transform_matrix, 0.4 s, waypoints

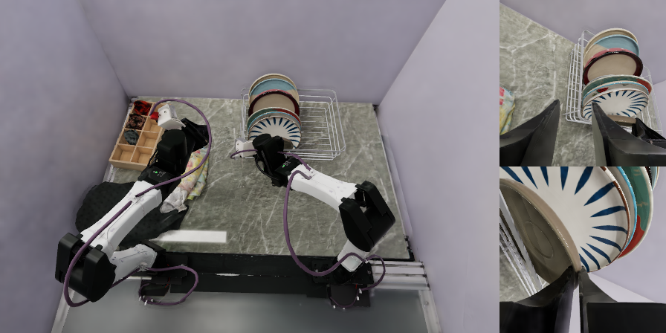R 415 -74 183, 87 10 -48, 48 2 87, 8. L 377 171 280, 97 -9 -21, 5 -81 59, 35. Camera -126 11 985, 47 0 -88, 3 -100 2
right matrix: -0.095 0.485 0.869 0.415 0.995 0.022 0.097 -0.074 0.028 0.874 -0.484 0.183; gripper: 0.008
left matrix: 0.226 0.055 0.973 0.377 0.586 -0.805 -0.090 0.171 0.778 0.591 -0.214 0.280; gripper: 0.035

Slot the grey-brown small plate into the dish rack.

right matrix: -0.087 0.509 0.857 0.413 0.996 0.041 0.077 -0.080 0.004 0.860 -0.510 0.159; gripper: 0.000
left matrix: 0.229 0.054 0.972 0.377 0.589 -0.803 -0.094 0.171 0.775 0.594 -0.215 0.280; gripper: 0.036
